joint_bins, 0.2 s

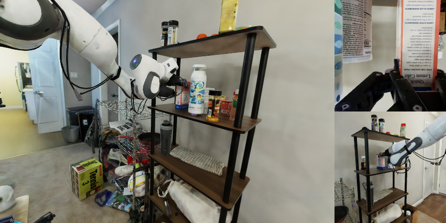R joints 8 21 -5 -102 -4 200 5, 839 66 147, 96 7 -26, -8 100 -2, 36. Camera 217 -462 167, 67 71 -22, 73 -68 4

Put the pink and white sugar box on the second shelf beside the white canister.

128 130 128 129 128 129 128 0
